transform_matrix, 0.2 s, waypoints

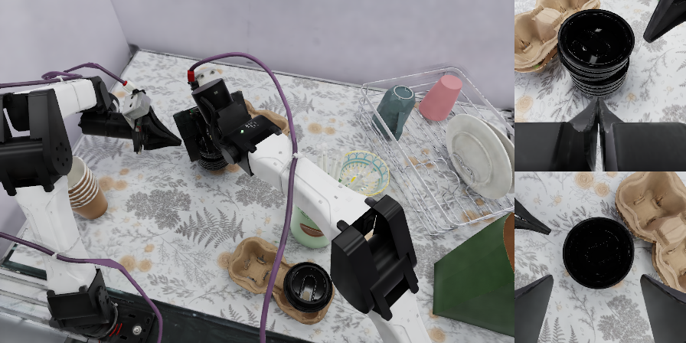R 400 182 134, 60 51 -62, 65 -76 0, 92. L 400 282 86, 25 -94 -21, -97 -26 -1, 0. Camera -31 -23 750, 51 13 -85, 24 -97 0
right matrix: 0.469 0.651 0.597 0.400 0.403 -0.759 0.512 0.182 0.786 0.000 -0.618 0.134; gripper: 0.092
left matrix: 0.043 -0.966 0.255 0.400 -0.211 -0.258 -0.943 0.282 0.977 -0.014 -0.215 0.086; gripper: 0.000

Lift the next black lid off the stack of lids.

right matrix: 0.484 0.649 0.587 0.399 0.410 -0.761 0.503 0.181 0.773 -0.003 -0.634 0.125
left matrix: 0.043 -0.966 0.255 0.400 -0.212 -0.258 -0.943 0.282 0.976 -0.014 -0.216 0.085
